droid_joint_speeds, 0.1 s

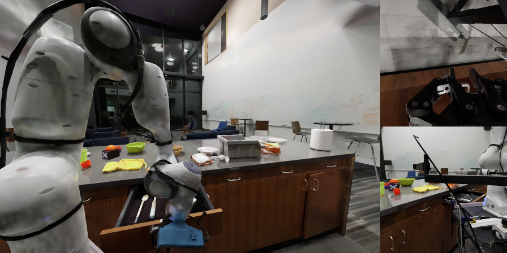R joints -23 13 -9 -163 34 156 -105, 219 -133 -89, -12 31 -94, -61 73 32, 35. Camera -78 -401 409, 89 44 -11, 45 -90 -1

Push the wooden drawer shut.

[0.09, 0.03, 0.17, 0.07, 0.05, -0.01, 0.21, 0.61]
